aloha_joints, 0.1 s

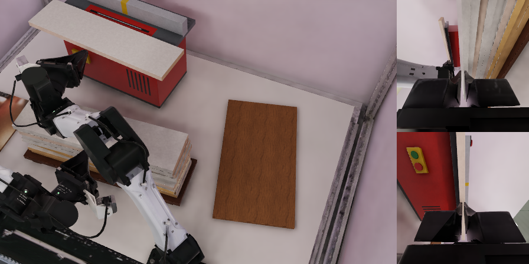R joints 62 126 91 34 52 -89, 391 121 241, 98 18 0, 0 0 100, 0. L joints -96 95 49 1 -79 44, 140 -5 171, 96 -23 -13, -13 1 -99, 4. Camera -309 -439 1073, 55 18 -82, 31 -95 0
[-1.671, 1.661, 0.847, 0.014, -1.377, 0.764, 0.05, 1.090, 2.195, 1.588, 0.592, 0.916, -1.555, 0.00]

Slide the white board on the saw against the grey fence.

[-1.671, 1.661, 0.847, 0.014, -1.377, 0.764, 0.06, 1.089, 2.192, 1.585, 0.592, 0.914, -1.553, 0.00]
